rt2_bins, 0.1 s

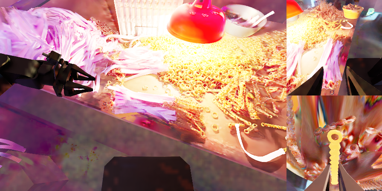R 147 -801 153, -5 -18 -98, 95 -30 0, 13. L 471 203 226, 0 -94 -34, -100 0 -1, 41. Base. Camera 219 27 577, 50 0 -86, -1 -100 0

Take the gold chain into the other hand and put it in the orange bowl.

0 128 128 128 128 128 128 255 128 128 128 127 128 128 149 128 128 128
